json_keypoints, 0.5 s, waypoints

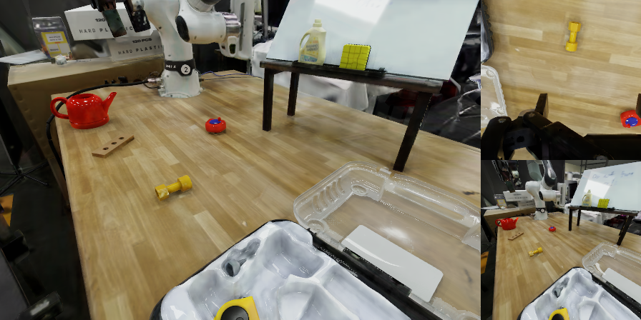R 436 28 282, 17 -16 -97, 13 98 -14, 84. Camera 213 -372 318, 66 55 -51, 64 -76 0
{"arm": {"points": [415.6, 46.8, 398.6, 428.7, -23.4, 288.9, 442.4, 79.1, 274.7]}}

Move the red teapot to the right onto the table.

{"arm": {"points": [432.2, 248.5, 369.9, 425.6, 186.4, 255.0, 457.4, 285.5, 246.9]}}
